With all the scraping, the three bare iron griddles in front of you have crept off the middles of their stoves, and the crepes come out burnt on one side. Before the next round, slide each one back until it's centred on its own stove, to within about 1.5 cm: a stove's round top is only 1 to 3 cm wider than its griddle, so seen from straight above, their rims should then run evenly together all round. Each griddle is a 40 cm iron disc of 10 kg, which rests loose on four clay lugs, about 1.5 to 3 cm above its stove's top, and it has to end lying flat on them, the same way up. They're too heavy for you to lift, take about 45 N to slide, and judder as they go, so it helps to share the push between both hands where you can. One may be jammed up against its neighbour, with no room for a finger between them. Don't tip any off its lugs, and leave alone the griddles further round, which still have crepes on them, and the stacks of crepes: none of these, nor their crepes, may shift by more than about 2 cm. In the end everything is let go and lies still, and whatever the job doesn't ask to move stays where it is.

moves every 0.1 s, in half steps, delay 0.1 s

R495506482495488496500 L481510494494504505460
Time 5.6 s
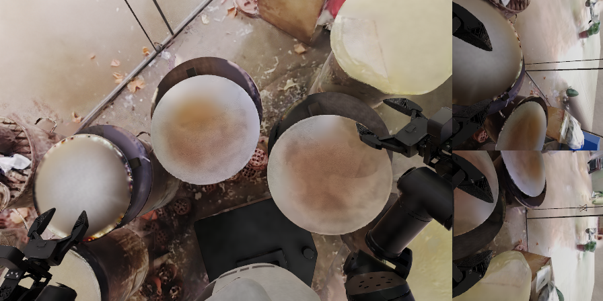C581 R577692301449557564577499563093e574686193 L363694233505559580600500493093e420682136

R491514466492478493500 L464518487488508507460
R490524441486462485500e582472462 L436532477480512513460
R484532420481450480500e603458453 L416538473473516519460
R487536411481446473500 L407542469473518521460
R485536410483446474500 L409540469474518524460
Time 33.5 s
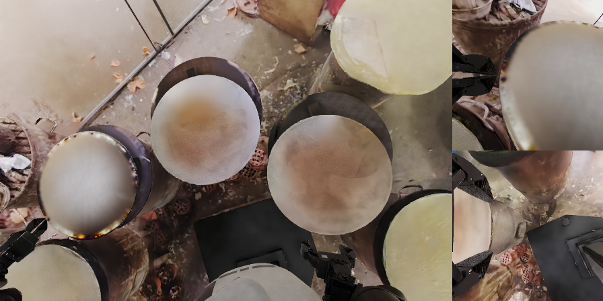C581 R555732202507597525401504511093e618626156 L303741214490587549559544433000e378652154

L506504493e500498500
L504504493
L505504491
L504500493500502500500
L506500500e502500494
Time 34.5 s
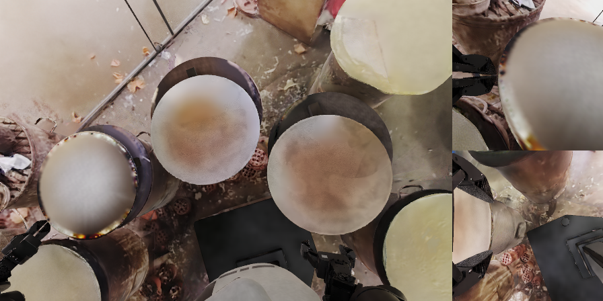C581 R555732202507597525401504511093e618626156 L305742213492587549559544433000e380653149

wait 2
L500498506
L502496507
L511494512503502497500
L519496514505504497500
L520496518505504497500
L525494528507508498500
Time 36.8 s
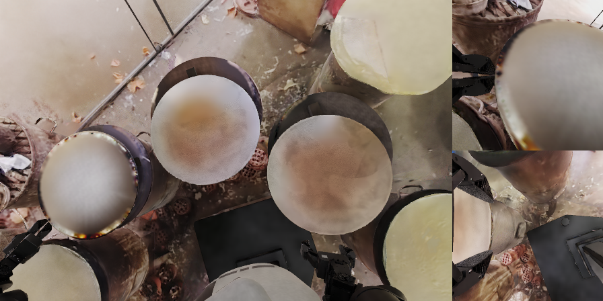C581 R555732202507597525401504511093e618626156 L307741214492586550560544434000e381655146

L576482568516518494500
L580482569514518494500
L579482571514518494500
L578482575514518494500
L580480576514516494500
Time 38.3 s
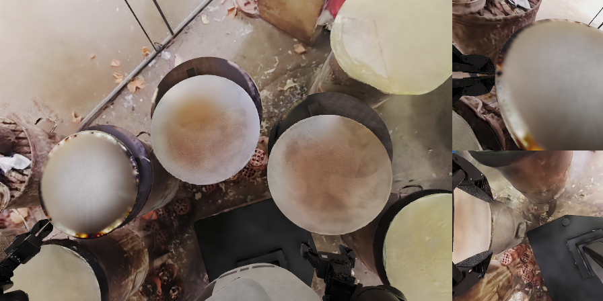C581 R555732202507597525401504511093e618626156 L308741214493586551560544433000e382655145

L616476580514516494500e545538438
L616476580514516494500e545538440
L617476578514516494500e545536438
L620476575514516494500e546536434
L620476573514516494500e549536431
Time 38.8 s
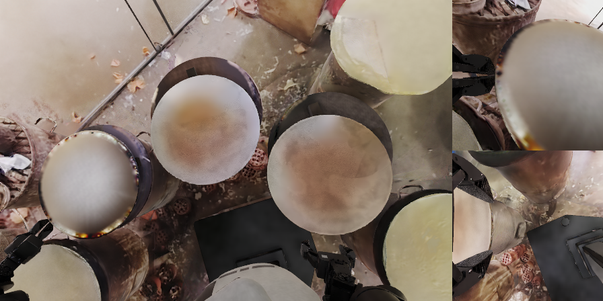C581 R555732202507597525401504511093e618626156 L309741214493586551560545434000e382655145

L620476573512516493500e549536433
L620476573512516493500e547536432
L618476572512516493500e546536434
L622476575512516493500e549536433
L622476575512516493500e546536434
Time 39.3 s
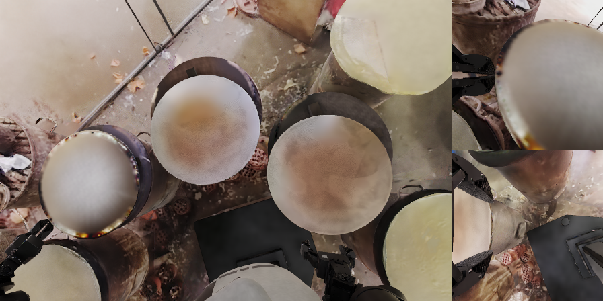C581 R555732202507597525401504511093e618626156 L309741214493585552560545434000e382655144

L620476575512516493500e546536434
L620476575512516493500e546536434
L619476577512516493500e546536434
L619476577512516493500e546536434
L619476577512516493500e546536434
L622476573512516493500e549536431
L622476573512516495500e549536433
L620476575512516493500e548536435
L620476575512516493500e548536435
L618476574512516493500e546536436
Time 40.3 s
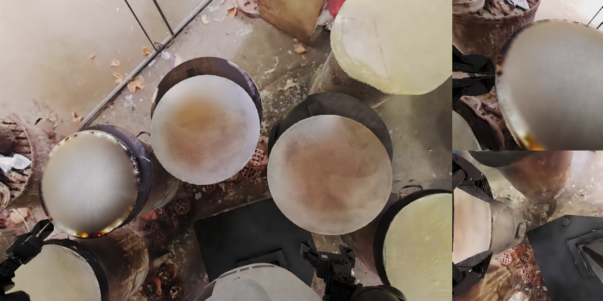C581 R555732202507597525401504511093e618626156 L309741214493585551560545434000e382656144

L617476576512516493500e545534438
L617476576512516493500e545534440
L500500500500500500500
hold
L505500504
L505500504
L512500495496498493500
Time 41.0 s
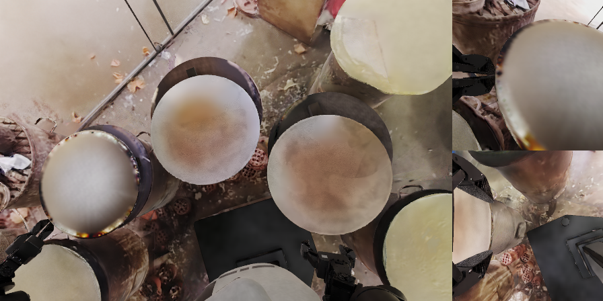C581 R555732202507597525401504511093e618626156 L309741214493585552560545434000e383656143

L520498483492492485500
L518498480494492486500
L519498478494492486500
L520498475491490483500
L519498477492490485500
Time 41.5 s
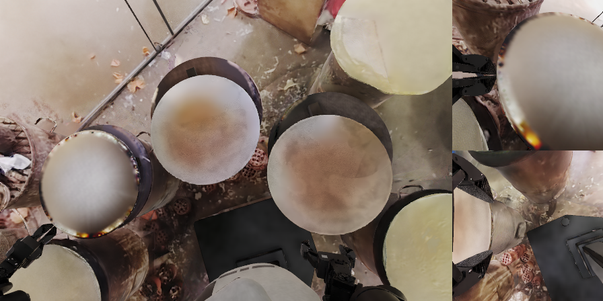C581 R555732202507597525401504511093e618626156 L314741208502590545571530436000e384656141

L514498494498496493500
L512500508
L514494517
L520490518504502499500
L523486528509506498500
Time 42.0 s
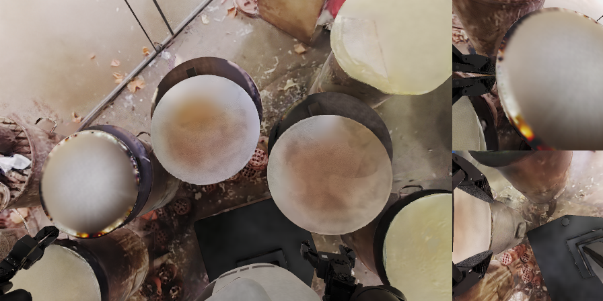C581 R555732202507597525401504511093e618626156 L317741207503590543574527438000e385657138

L527484537511510497500
L532480547513512498500
L534476554514512496500
L537474559516514496500
L539470566516514496500
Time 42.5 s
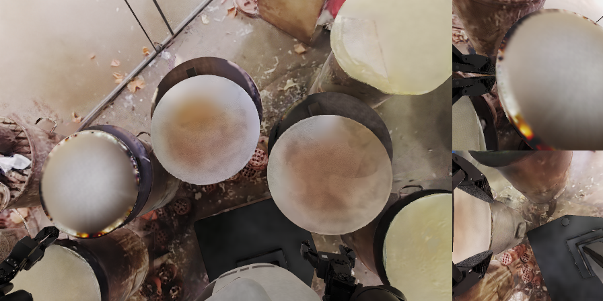C581 R555732202507597525401504511093e618626156 L317740207503590544574527438000e385657138

L540468570518516497500
L543466575520516495500
L547466574520516497500
L551466573518516497500
L555464575518516497500
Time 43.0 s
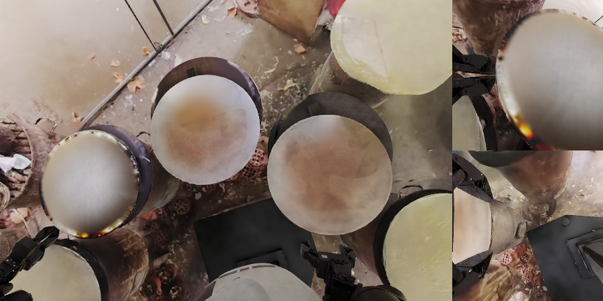C581 R555732202507597525401504511093e618626156 L317740207504589545574527438000e386658138

L555464575518516497500
L555464575518516497500
L555464575517514499500
L553464574519514499500
L554464572519516499500
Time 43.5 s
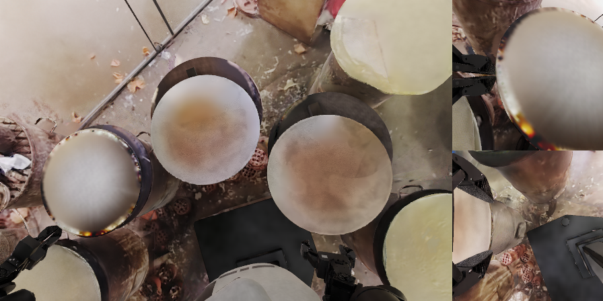C581 R555732202507597525401504511093e618626156 L320740208505589545574527438000e387658136

L554464572517516499500
L554464572517516499500
L553464570517516499500
L553462570517516499500
L553462570517514499500
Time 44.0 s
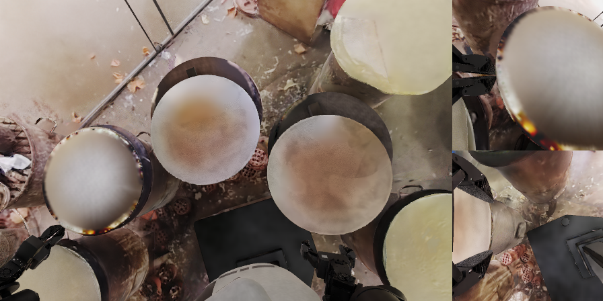C581 R555732202507597525401504511093e618626156 L323740209505589545574527438000e389660133

L553462570517514499500
L551462569517516499500
L551462569517516499500
L551462569517516499500
L553462570517516499500
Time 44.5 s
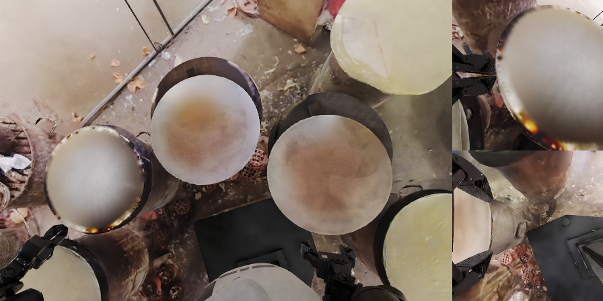C581 R555732202507597525401504511093e618626156 L326740209505589545574527439000e391661131

L549462568517516499500
L547462568515516498500
L549462568515516498500
L547462568517516499500
L549460567517516499500
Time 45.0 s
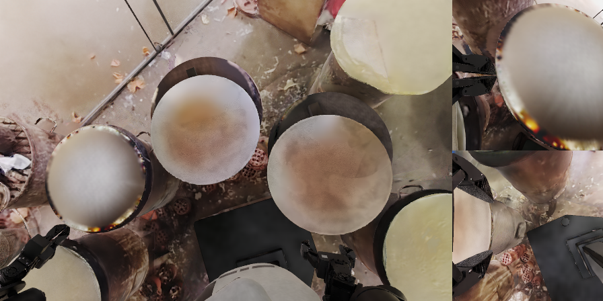C581 R555732202507597525401504511093e618626156 L328740209505589545574527438000e392661130

L551460567517516499500
L549462567517516499500
L547460568517516499500
L547460566517514499500
L547460566517514499500
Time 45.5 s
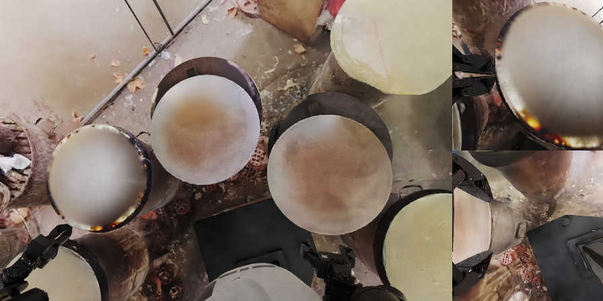C581 R555732202507597525401504511093e618626156 L330740210505589545574527438000e393662129

L547460566516516501500
L547460566516516501500
L547460566517516499500
L543460565517516499500
L541460566517514499500
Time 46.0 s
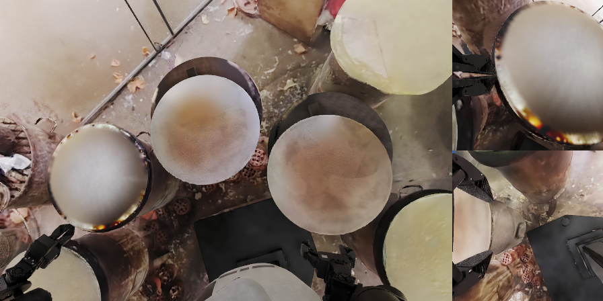C581 R555732202507597525401504511093e618626156 L332740210505589545574527438000e395662128

L539460566517514499500
L539460566517516499500
L540460564517516499500
L540460564517516499500
L500500500500500500500
hold
L503496505
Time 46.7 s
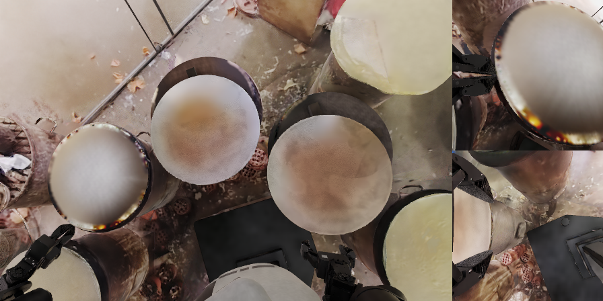C581 R555732202507597525401504511093e618626157 L332740210505589545574527439000e395662127

L503496505
L503496505
L503498505
L503498505
L503498505
L503498505
L503498505
L503498505
L503498505
R510496503500496500500 L497474495
R518492503500490500500 L493450488
R534488506499482498500 L515424498499514504500
R544486505499478498500 L541412508498526508500
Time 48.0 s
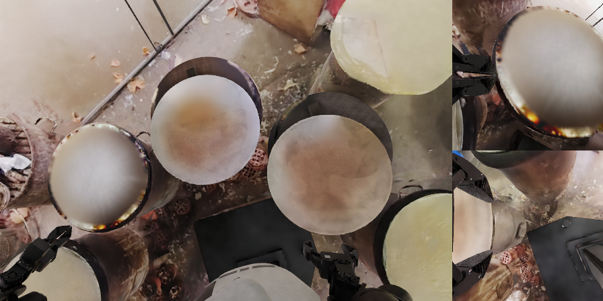C581 R558731203505597524400504504093e621620161 L334731209507589545571527435000e395660124

R550486508501476498500 L577432523497540512500
R551488504499474498500e517418555 L600460527496548513500
R552492507499474498500e509424546 L614480529496550513500
R553494505499476498500 L617486528496550513500
R559498505497476495500 L619490527499550512500
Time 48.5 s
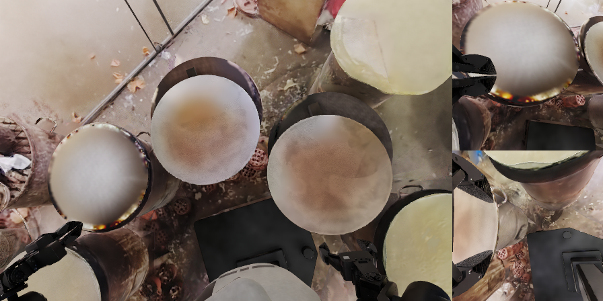C581 R569729205499597525402504482093e625603172 L359720216514591538536531412000e395657119

R561500505497476495500 L619492527499550512500
R557506511501476496500 L618496524500550513500
R554510508499478496500 L620496525500552513500
R541512502499484496500 L619498522503552511500
R528512504501488498500 L619496522505552512500
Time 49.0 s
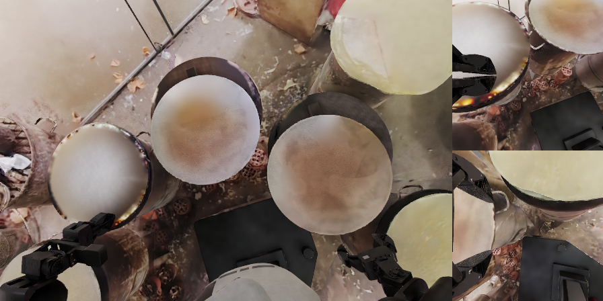C581 R581730207496597524407506462093e623593174 L390718223520593532489534407000e393655120

R513508500 L618498518505550512500
R508502502 L620498517505550510500
L621500513508552509500
Re502498513 L620500510508552509500
Re502498513 L619502508508550509500
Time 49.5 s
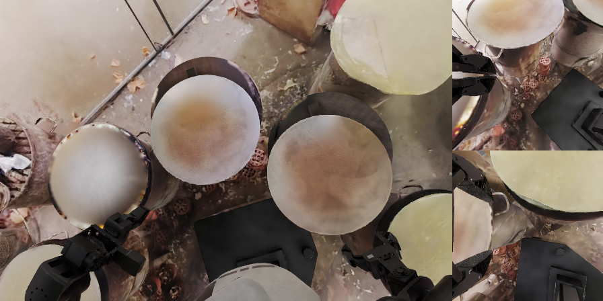C581 R582731207495597523408505460093e623592175 L420717227525593527447537424000e388654127

R503500497 L619502506510552507500
L620502502511552505500
L619502499511552505500
L621504498512552503500
L621504498512550501500
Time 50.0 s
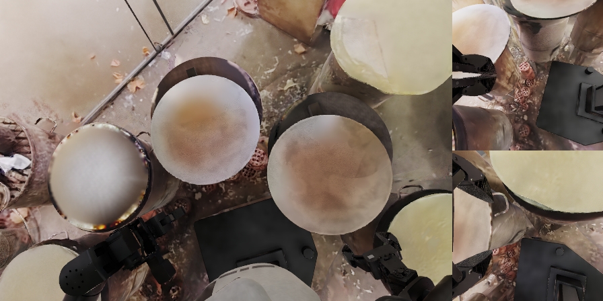C581 R583731206496597523408505460093e624592176 L450718227532592523416538461000e387660142

L620504496513550500500
L621506494513550500500
L619508491513550500500
L620508487513550498500
Re502502513 L619512485511550497500
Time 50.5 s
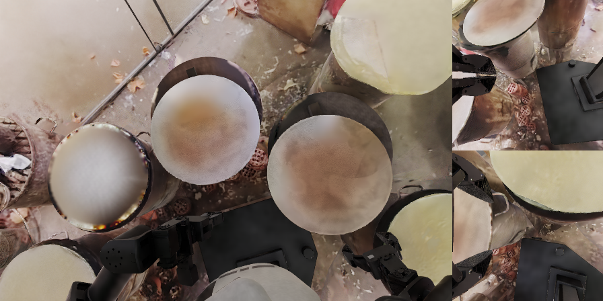C581 R583731206496597523408505460093e624592177 L480719224541590517409540507000e398673160

Re504500514 L620514483510552495500
L620516483510552495500
L616518482512550495500
L612522481510548493500
L608526482509546492500
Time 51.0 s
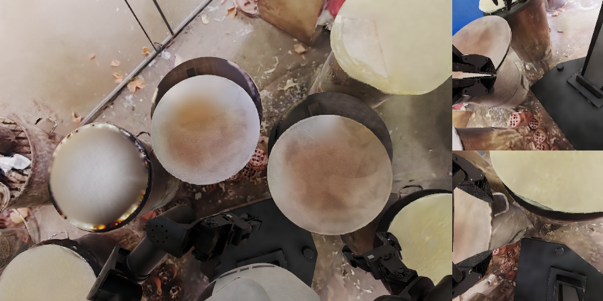C581 R583731206496597523409505460093e624592178 L510724219551586504425542551000e413680178

L579526488506534495500e543494565
L555520491503524497500e519484556
L519516499504512501500
L506506500
hold
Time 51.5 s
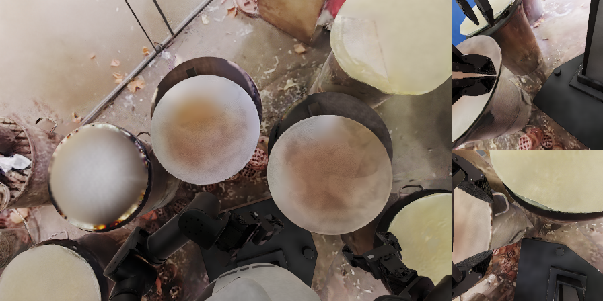C581 R583731206496597523408505460093e624592178 L522728217554584497437542565000e422680188

hold
L499502504
L499502504
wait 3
R500510500 L502512501
R500520500 L502524501
R498524501 L501528496e485492508
R498524501 L501528496e480488511
R498524501 L494532498
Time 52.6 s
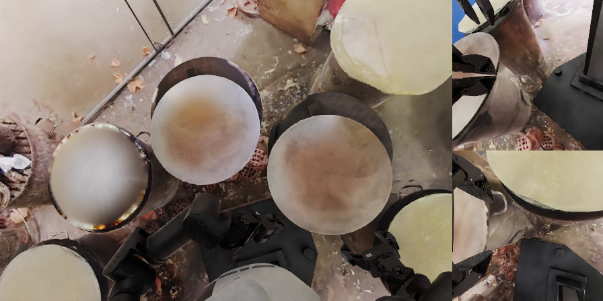C581 R583735207496597523409506460093e626596181 L523733217554584498437542565000e421680188

R498526499 L497532495498500501500
R498518499 L497522495
R496516505 L502522501
R493520510 L507524506e497494512
R493512508 L506516502e495492511
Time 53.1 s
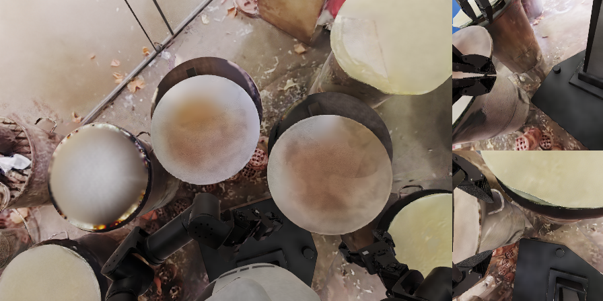C581 R582741207496597523408506460093e627602184 L524739218554584497437543564000e420679189

R492504512 L505508506
R490502520 L511506514
R487500531504500501500 L511498520502498499500
R487496531508500502500 L508494523504496499500
R488494526508500502500 L505492520
